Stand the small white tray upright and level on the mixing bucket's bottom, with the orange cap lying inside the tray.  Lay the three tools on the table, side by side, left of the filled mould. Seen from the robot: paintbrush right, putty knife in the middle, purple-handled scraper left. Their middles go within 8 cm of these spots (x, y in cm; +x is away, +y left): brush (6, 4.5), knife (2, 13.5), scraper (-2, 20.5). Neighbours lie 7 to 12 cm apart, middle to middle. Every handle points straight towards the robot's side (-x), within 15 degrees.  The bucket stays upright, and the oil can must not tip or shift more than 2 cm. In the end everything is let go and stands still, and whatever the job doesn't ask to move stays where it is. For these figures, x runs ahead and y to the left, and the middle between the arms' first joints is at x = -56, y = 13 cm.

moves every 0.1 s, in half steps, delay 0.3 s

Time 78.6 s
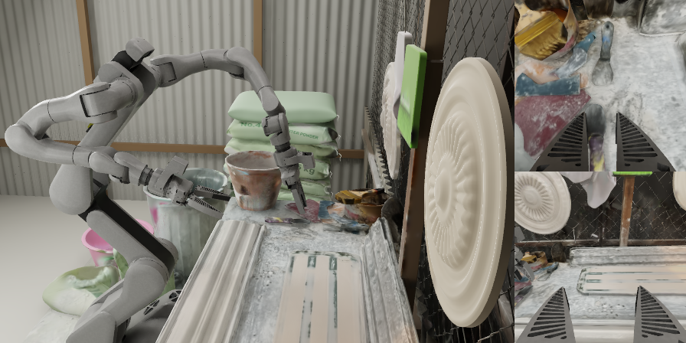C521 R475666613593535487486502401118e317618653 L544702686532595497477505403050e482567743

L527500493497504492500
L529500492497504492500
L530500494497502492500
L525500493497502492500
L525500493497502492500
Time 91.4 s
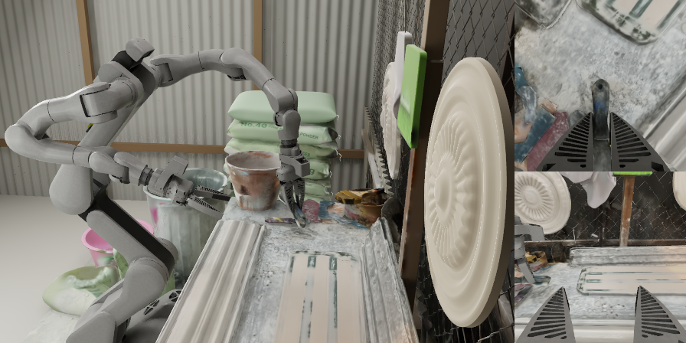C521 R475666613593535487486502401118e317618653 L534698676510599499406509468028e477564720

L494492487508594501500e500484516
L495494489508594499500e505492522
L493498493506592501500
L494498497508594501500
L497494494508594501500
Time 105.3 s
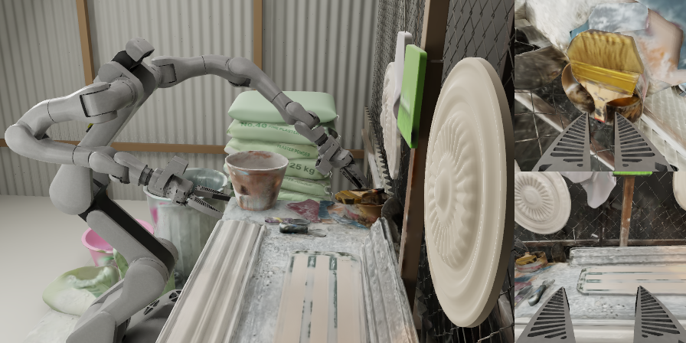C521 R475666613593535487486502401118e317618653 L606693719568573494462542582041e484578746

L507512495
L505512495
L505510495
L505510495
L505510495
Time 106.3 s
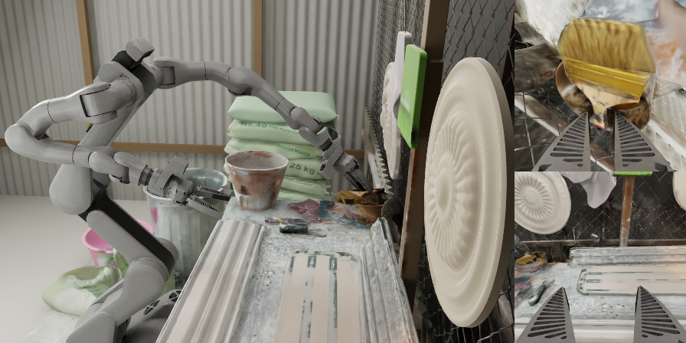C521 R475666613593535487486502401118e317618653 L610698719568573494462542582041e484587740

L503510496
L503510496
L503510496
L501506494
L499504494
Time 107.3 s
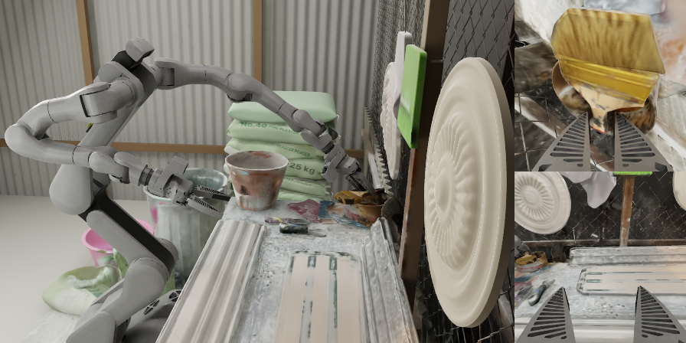C521 R475666613593535487486502401118e317618653 L612701718568573494462542582041e483592737

L502498498500500500460
L502498498500500500460
L500500500500500502475
L498502500500500502476
L498502500500500500476
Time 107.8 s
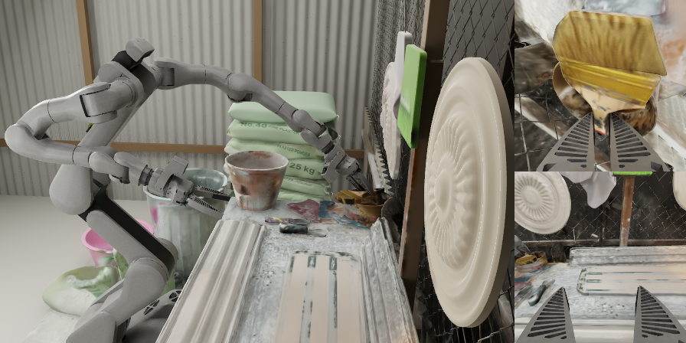C521 R475666613593535487486502401118e317618653 L612700718568573494462542582025e483591737

L492492499
L488478501
L489468505
L493464509
L491466507
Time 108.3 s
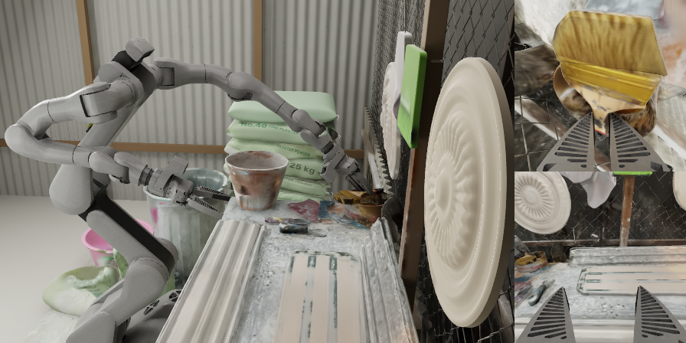C521 R475666613593535487486502401118e317618653 L610700717567574494462542583025e483588739

L493472505
L495472507
L493470507
L491468507
L491468505
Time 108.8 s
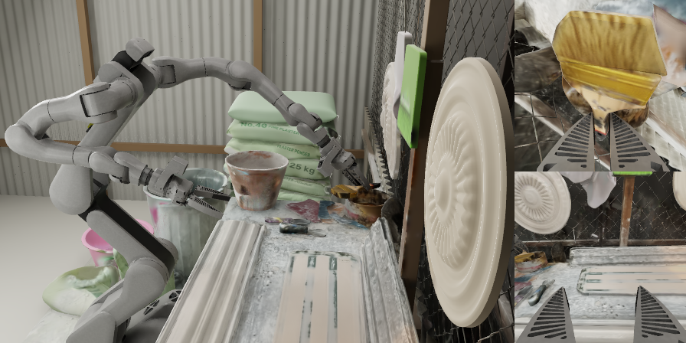C521 R475666613593535487486502401118e317618653 L607693718567574494462542582025e484579745

L491466505
L495476505
L503486506
L503496506
L503498506
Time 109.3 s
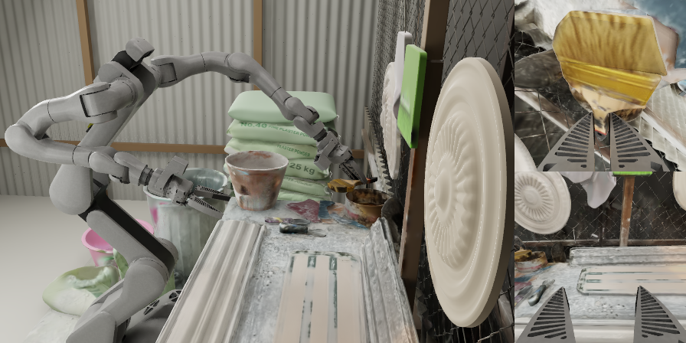C521 R475666613593535487486502401118e317618653 L604687718567574493462542582025e483573748

L503498506
L504496503
L504496503
hold
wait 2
L491500491494492503505
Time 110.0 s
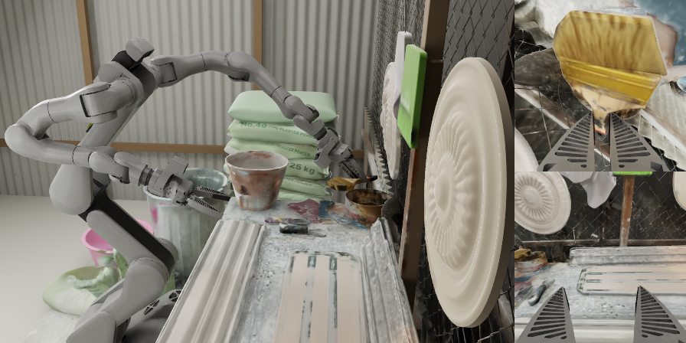C521 R475666613593535487486502401118e317618653 L604687719568573494462542582025e483572749

L482500484487486506500
L477502481485484506500
L478502485485482506500
L475502481483482506500
L475502481483482508500
L480504488489486505500
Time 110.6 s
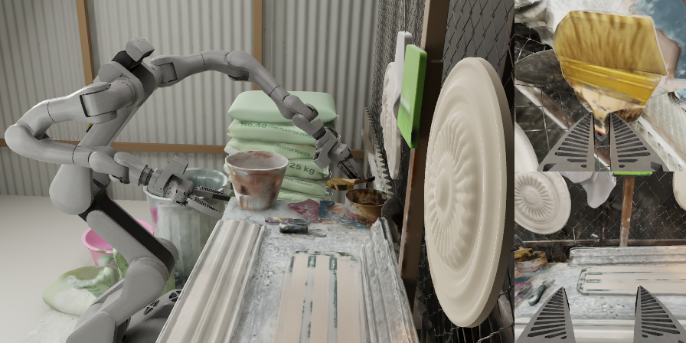C521 R475666613593535487486502401118e317618653 L601687715566575494453547574025e482571750

L480504486489486505500
L476506483485482506500
L473506479483480508500
L478508487489486507500
L478508487489486505500
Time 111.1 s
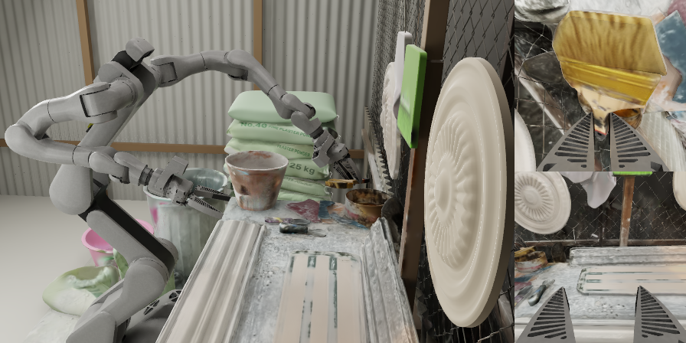C521 R475666613593535487486502401118e317618653 L596686711563577494441553561025e482570751

L474508483485482508500
L471508479485480508500
L478508489491486505500
L476510487489486505500e501510510
L475506481485482508500
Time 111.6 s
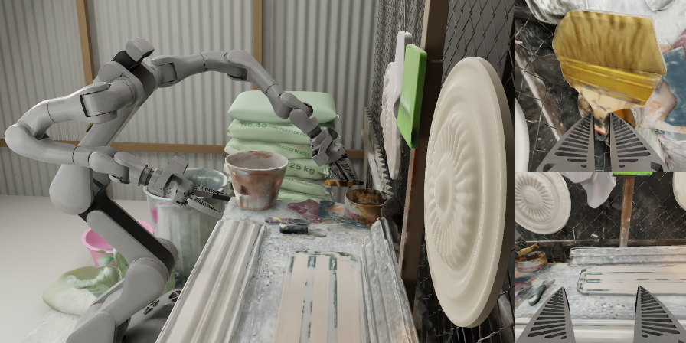C521 R475666613593535487486502401118e317618653 L592685707560579494431556545025e482570752

L470512484485480510500
L476512489491486507500
L478510487491486505500
L475506481487482506500
L471508477485480508500
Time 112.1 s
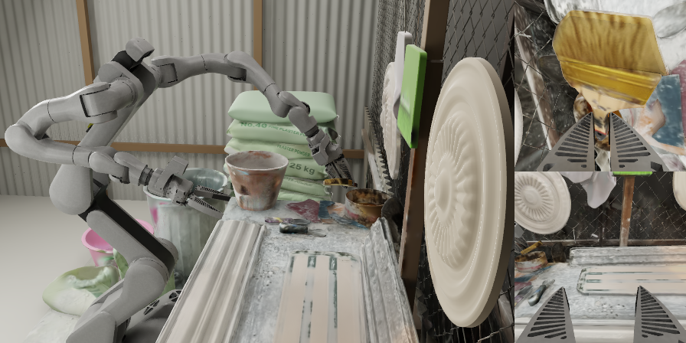C521 R475666613593535487486502401118e317618653 L587686704557582494423556530025e482571753

L476510485491486507500
L476510487491486505500
L473508481487482506500
L470510482487480508500
L476512487491486507500
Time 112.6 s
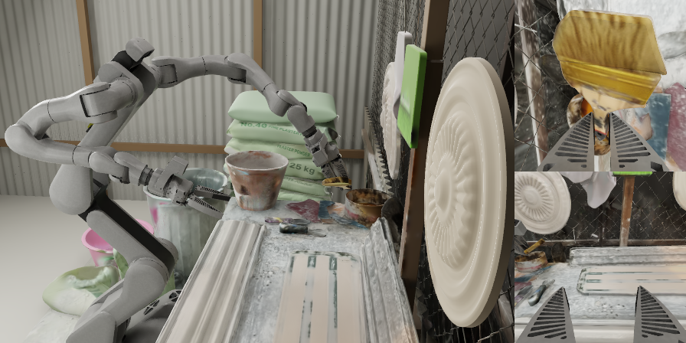C521 R475666613593535487486502401118e317618653 L583686699555583493418555514025e482572753

L476512483491486507500
L473510481489482507500
L472510483489480507500
L474512487491484507500
L474512487491484507500
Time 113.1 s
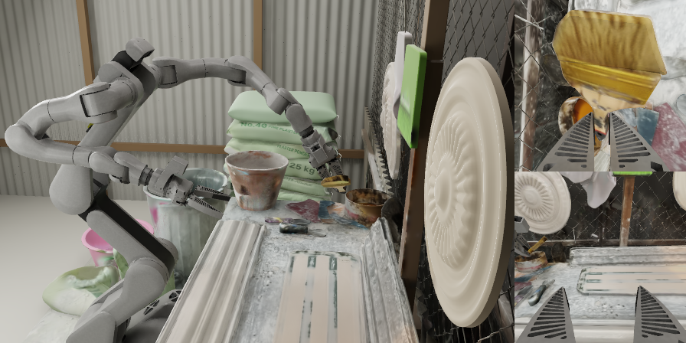C521 R475666613593535487486502401118e317618653 L578686694552585493415552496025e483574753

L474510483491482507500
L470512484491482509500
L472514485491484509500
L472514485491484507500
L472514483491482507500
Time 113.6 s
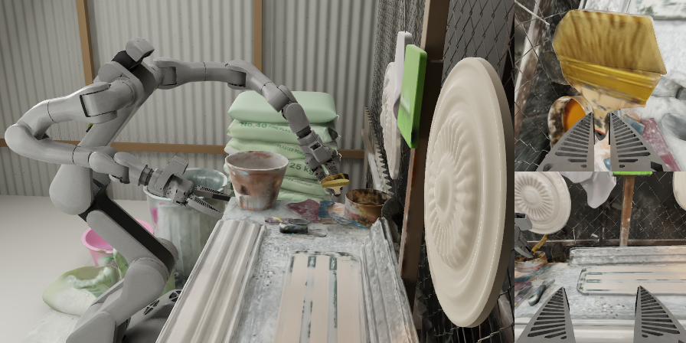C521 R475666613593535487486502401118e317618653 L573686690549587493414546479025e483578752

L468516482491482509500
L468516484493484509500e502506484
L468518484493484509500e502502482
L477504481493484507500
L477504479491482507500
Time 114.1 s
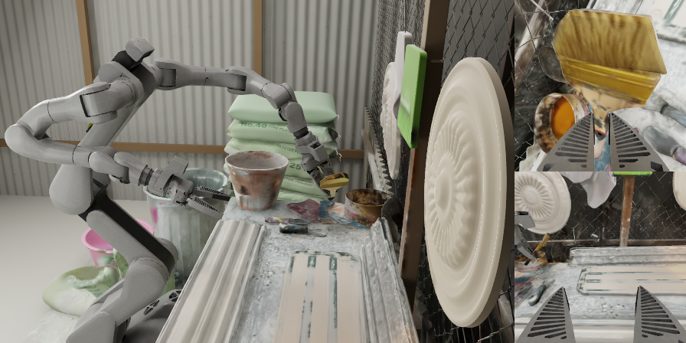C521 R475666613593535487486502401118e317618653 L566688686544589493416539463025e484582751

L470514482493482509500
L474516489497490506500e501498488
L472516487495490507500e501490488
L486498482492486503500
L483500480493484505500
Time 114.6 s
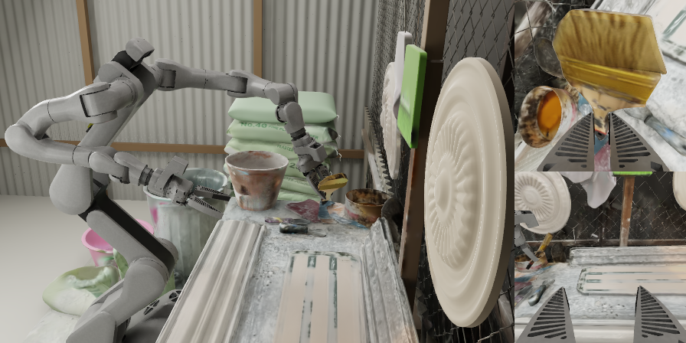C521 R475666613593535487486502401118e317618653 L561690682540591493420532450025e484584747

L469512480493484509500
L474514485495488507500e501492488
L474514485495488507500e500484486
L486496482493486505500
L483498480495484505500
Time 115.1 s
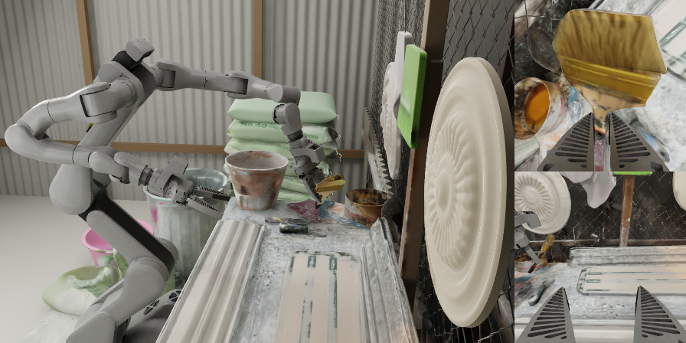C521 R475666613593535487486502401118e317618653 L556691677537593493425525439025e484585745

L477506477495484507500
L475510477493488507500e501488488
L475510479493488507500e499482490
L481496478493486505500
L479498478495484505500
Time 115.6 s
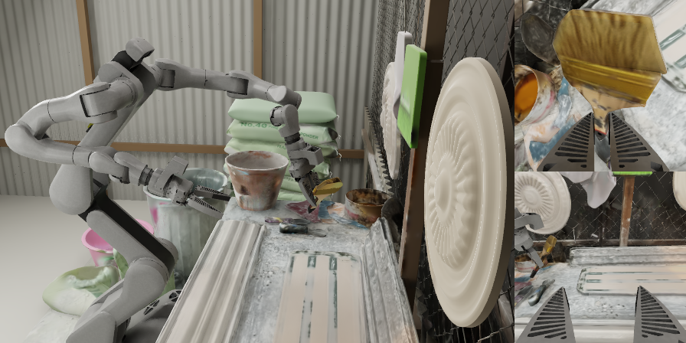C521 R475666613593535487486502401118e317618653 L551692673533594493432519429025e484584742

L475506479495484507500
L475510479495486507500e498484484
L475510479495486507500e498476482
L483494474495486505500
L478496472495486505500
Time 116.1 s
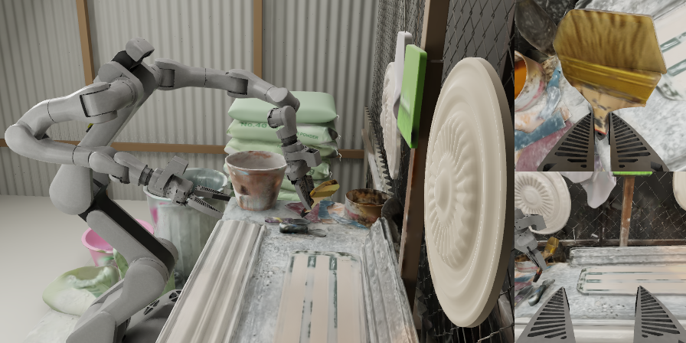C521 R475666613593535487486502401118e317618653 L546694669530595493441512420025e484582739

L475504479495484505500
L473508479495486507500e498484486
L471510479495486509500e496476480
L481496474495486505500
L479498474495484505500
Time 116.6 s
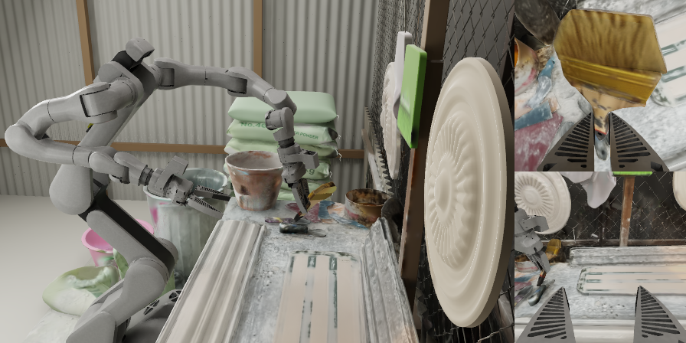C521 R475666613593535487486502401118e317618653 L541695665526596493452507413025e483580736

L471506477495484507500
L471508477495486507500e495482478
L471510479497486508500e493474473
L481496474497486504500
L479500474495484505500
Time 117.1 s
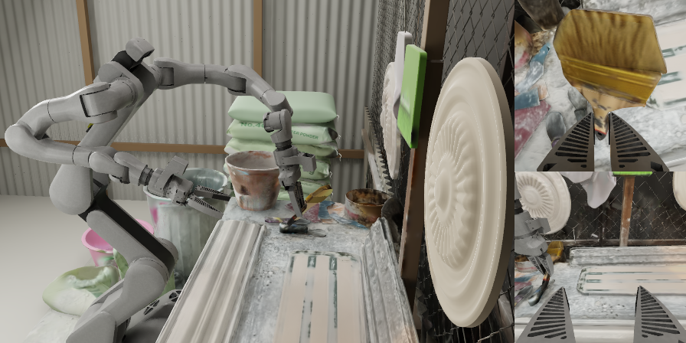C521 R475666613593535487486502401118e317618653 L535697660522597493464501407025e483578733

L471508479495484507500
L469510480497486508500e496490480
L474516483497486508500e493492477
L485514480497484504500
L484520484497484504500
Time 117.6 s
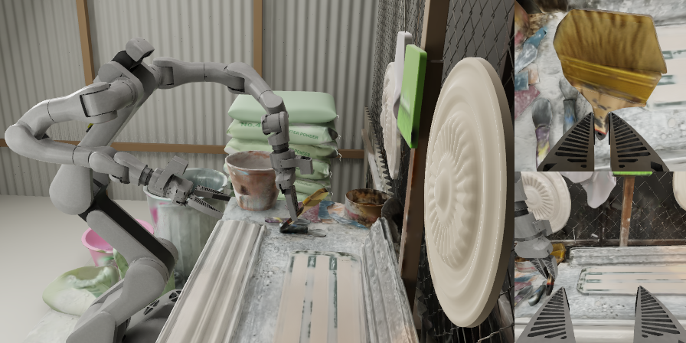C521 R475666613593535487486502401118e317618653 L530698655519598492476497403025e482577730

L478528489497484506500
L481520492499488504500
L485522494499492504500
L489528495499494504500
L494534497499492504500
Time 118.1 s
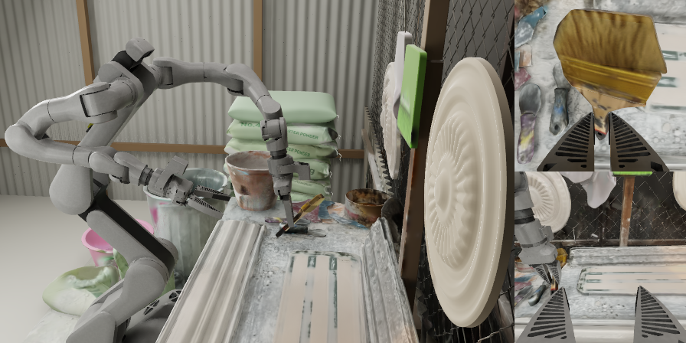C521 R475666613593535487486502401118e317618653 L529702652518598492489494401025e481579726

L494532499498494502500
L494522499
L498518498
L500522498
L500524498
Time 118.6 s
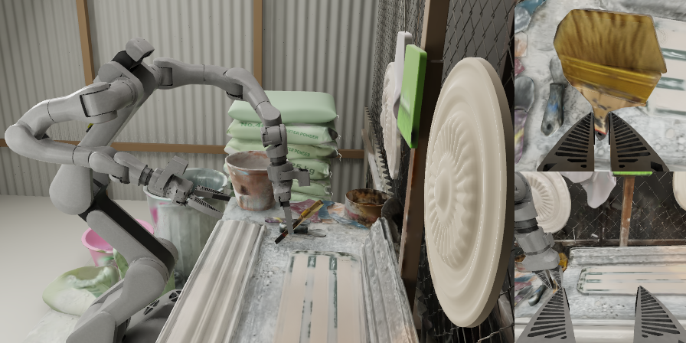C521 R475666613593535487486502401118e317618653 L529707652517598492493493400025e481582725

L498524498
L494516499
L494514499
L498514498
L500516498
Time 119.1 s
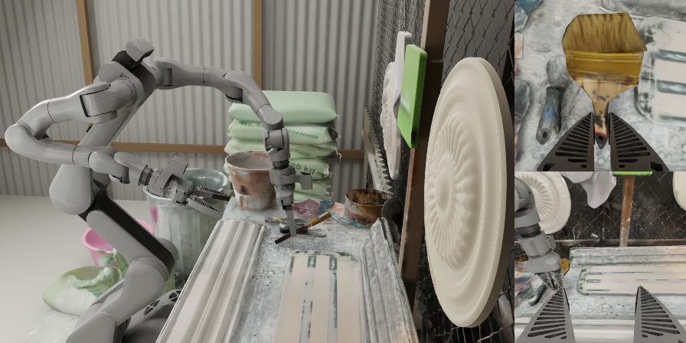C521 R475666613593535487486502401118e317618653 L530710651517598492494493400025e481584723

L498516498
L498514498
L498514500
L500512500e500518500
L498512500e500518500
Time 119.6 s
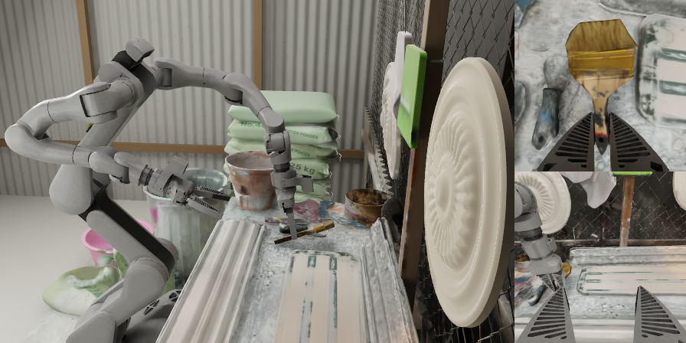C521 R475666613593535487486502401118e317618653 L531713651517598492494493400024e480586721

L496516502
L498516502
L498516500
L498514500
L498514500
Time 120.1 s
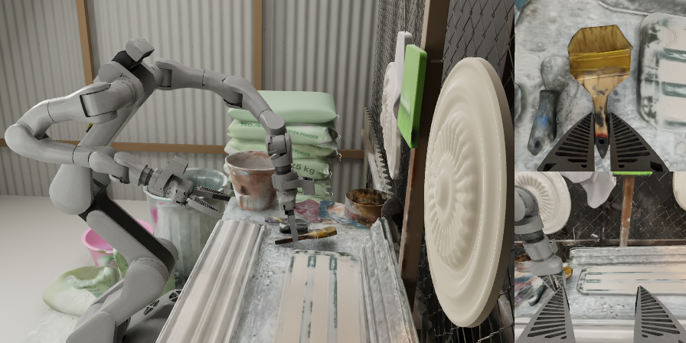C521 R475666613593535487486502401118e317618653 L533715651517598492494493400024e480589720

L496512500
L496510500500498502521
L494508503500498502521
L492506501500500502515
L492504501
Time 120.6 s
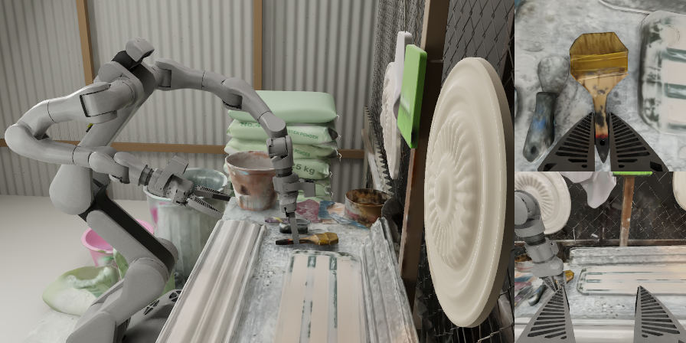C521 R475666613593535487486502401118e317618653 L533716651517598492494493400029e479590719

L492504501
L494504501
L494502501
hold
hold
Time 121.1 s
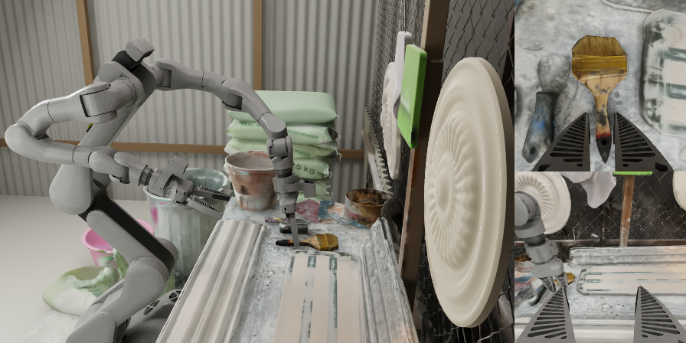C521 R475666613593535487486502401118e317618653 L533717651517598492494493400042e479590718

hold
hold
L498488500
L498476500
L500466500
L500464500
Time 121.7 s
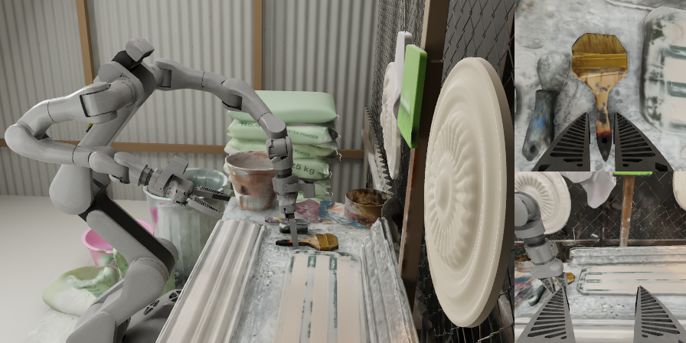C521 R475666613593535487486502401118e317618653 L532717651516598492494493400042e479590719

L500466500
L502468502
L500466502
L500466500
L500464500
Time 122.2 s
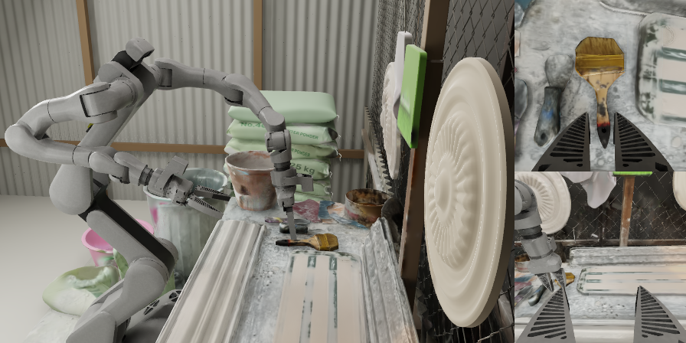C521 R475666613593535487486502401118e317618653 L531710651516598492494493400042e481586723

L500464502
L500464502
L500466500
L500468500
L502468502
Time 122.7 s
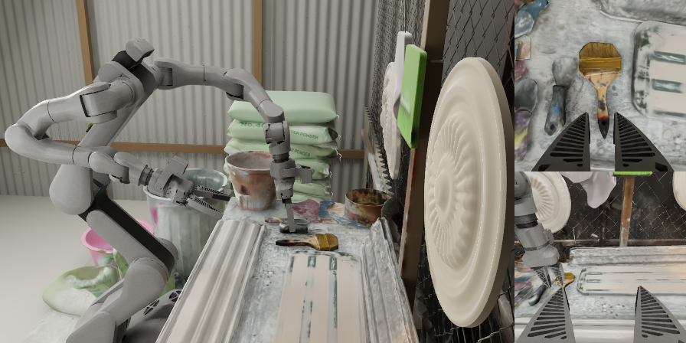C521 R475666613593535487486502401118e317618653 L529702652516598492494493400042e482581726

L502466502
L502466502
L500466502
L500466502
L502478502
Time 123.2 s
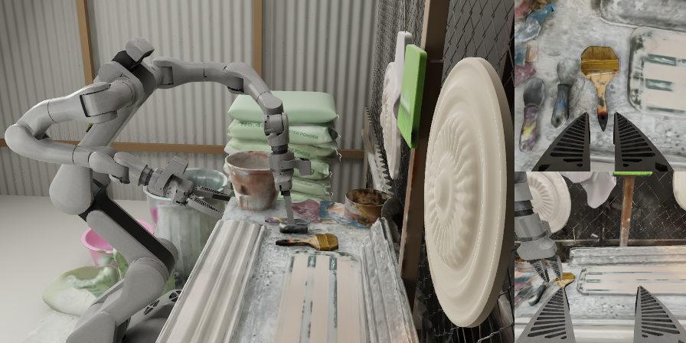C521 R475666613593535487486502401118e317618653 L528695652516598492494493400042e481575728

L506490501
L504496501
L504496500
L502498500
hold
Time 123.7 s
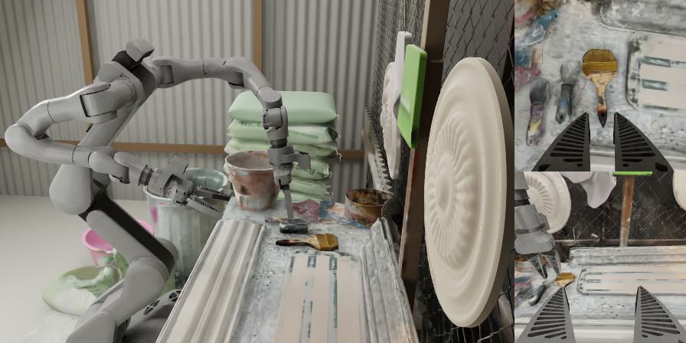C521 R475666613593535487486502401118e317618653 L528692653516598492494493400042e481572729

hold
hold
hold
hold
hold
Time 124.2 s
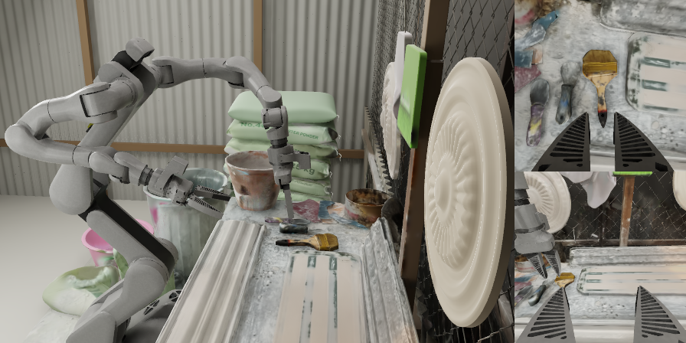C521 R475666613593535487486502401118e317618653 L528691653516598492494493400042e481571729

hold
hold
hold
hold
hold
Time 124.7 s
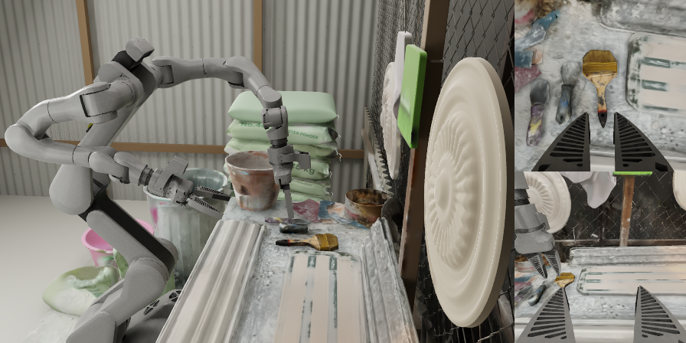C521 R475666613593535487486502401118e317618653 L528691653516598492494493400042e481571729

done
